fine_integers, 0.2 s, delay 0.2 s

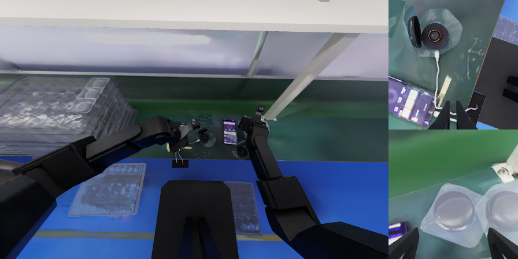R 560 -287 54, 70 -26 -67, -34 -94 0, 71. L 406 57 132, 16 -43 -89, -94 -34 -1, 6. Base. Camera 218 26 569, 49 0 -87, 1 -100 1
56046,-28680,5374,27063,-4746,11980,7094,40595,5659,13219,23022,-16224,5698,632,0,0,0

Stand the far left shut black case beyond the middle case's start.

57591,-29161,4601,27100,-4750,12099,7244,40595,5659,13219,23025,-16223,5700,668,-7,13,3
